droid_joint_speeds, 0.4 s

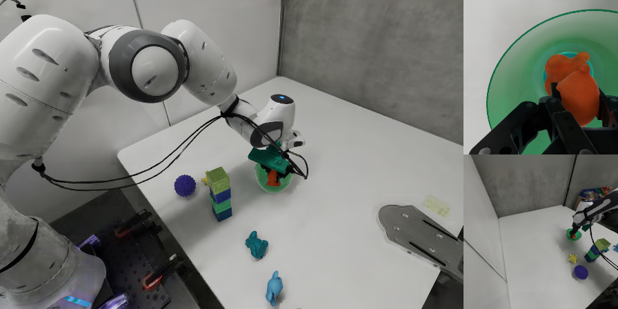R joints 3 57 -8 -90 10 145 -21, 676 -47 48, -1 -1 -100, -22 98 -1, 34. Camera 180 -409 733, 46 57 -68, 75 -66 -5

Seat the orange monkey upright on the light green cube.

[0.05, -0.40, -0.05, -0.27, -0.02, -0.13, 0.06, 1.00]
